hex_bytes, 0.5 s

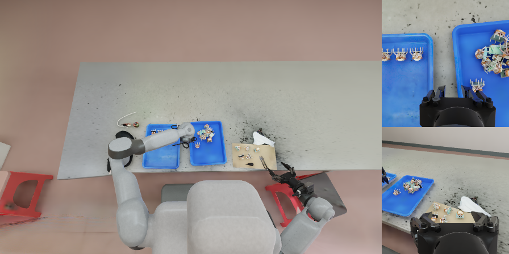R 483 1100 240, -31 57 76, 93 1 37, 89. L -17 1260 439, 1 99 17, 100 0 -3, 39. Camera 1336, 0 92 40, 100 0 0

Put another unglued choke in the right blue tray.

800800800800800800000A0A1FD85C7E38038758D2
